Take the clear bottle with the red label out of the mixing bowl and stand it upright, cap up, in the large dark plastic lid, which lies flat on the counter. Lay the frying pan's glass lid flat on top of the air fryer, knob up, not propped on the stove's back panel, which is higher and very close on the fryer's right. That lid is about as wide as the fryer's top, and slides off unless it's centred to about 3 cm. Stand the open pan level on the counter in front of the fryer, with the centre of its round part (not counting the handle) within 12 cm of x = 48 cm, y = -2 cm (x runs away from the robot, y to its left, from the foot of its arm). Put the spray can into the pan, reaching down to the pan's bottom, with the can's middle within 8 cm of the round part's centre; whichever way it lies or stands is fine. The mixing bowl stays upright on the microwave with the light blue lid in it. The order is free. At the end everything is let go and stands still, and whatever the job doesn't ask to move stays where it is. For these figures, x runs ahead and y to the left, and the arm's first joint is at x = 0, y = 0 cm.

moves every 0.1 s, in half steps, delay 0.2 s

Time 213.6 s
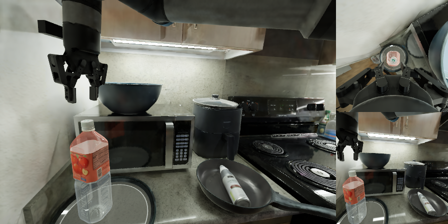C513 R449512335489599503535501594052

hold
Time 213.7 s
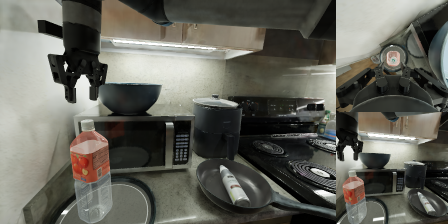C513 R449512335489599503535501594052

done
